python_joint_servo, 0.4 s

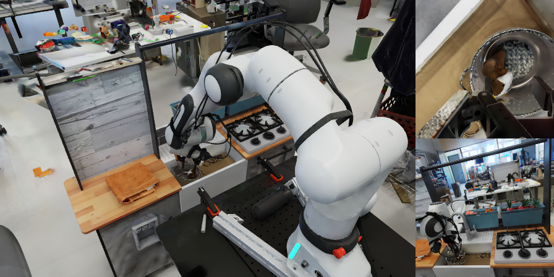R joints 4 70 -1 -86 12 158 35, 644 42 94, 2 7 -100, 67 74 7, 51. Camera -240 464 1072, 66 -39 -64, -51 -86 0
arm.servo_j([0.075, 1.229, -0.023, -1.508, 0.203, 2.763, 0.607])
arm.gripper.move(0.051)

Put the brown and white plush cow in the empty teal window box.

arm.servo_j([0.078, 1.218, -0.027, -1.524, 0.203, 2.767, 0.608])
